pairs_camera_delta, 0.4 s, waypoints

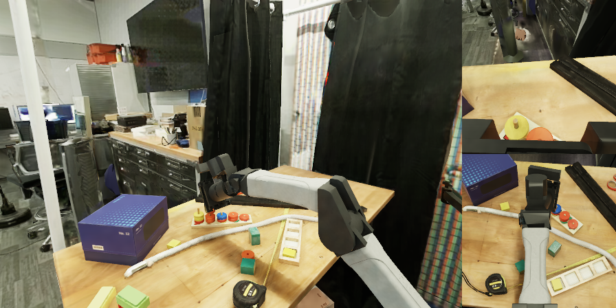R -70 191 787, -44 31 84, 84 -20 51, 32. Camera 447, -4 -97 -25

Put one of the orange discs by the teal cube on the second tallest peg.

position x=+0 y=+4 z=+1 rotation rx=+0.3 ry=+0.1 rz=+0.0 grip=-10
